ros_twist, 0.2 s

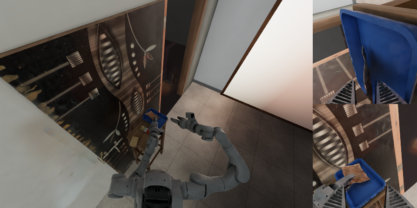R 515 -136 -3, 65 50 -57, 42 -86 -28, 65. L 621 49 -191, 90 2 -43, -40 39 -83, 33. Camera -61 13 906, 62 2 -78, 4 -100 1

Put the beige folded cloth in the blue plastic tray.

right_twist: {linear: {x: 0.000, y: 0.000, z: 0.000}, angular: {x: 0.00, y: 0.00, z: 0.00}}
right_gripper: {position: 0.066}
left_twist: {linear: {x: 0.000, y: 0.004, z: -0.003}, angular: {x: 0.00, y: 0.00, z: 0.00}}
left_gripper: {position: 0.036}
